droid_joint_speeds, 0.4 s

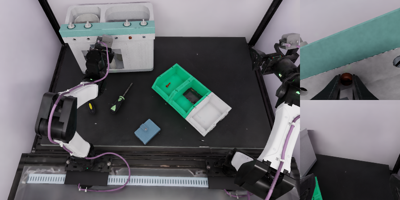R joints -28 61 68 -22 -42 -9, 335 -353 404, 95 26 -19, 26 -96 -1, 86. L joints -9 91 47 43 -15 23, 479 266 272, 100 9 -1, 8 -92 -39, 13. Camera -176 22 955, 47 3 -88, 4 -100 -1

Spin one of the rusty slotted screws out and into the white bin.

[0.00, 0.00, 0.00, 0.00, 0.00, 0.00, 0.01, 0.00, -0.02, -0.01, -0.02, 0.01, -2.05, 1.00]
